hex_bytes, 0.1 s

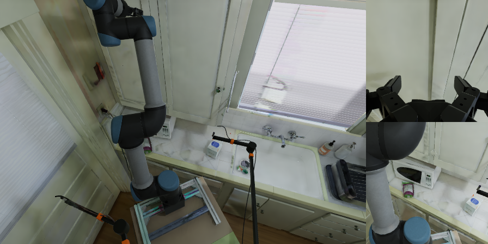R -247 313 976, 22 47 86, 97 0 -24, 85. Camera 1433, 0 75 66, 100 0 0

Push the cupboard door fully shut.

done
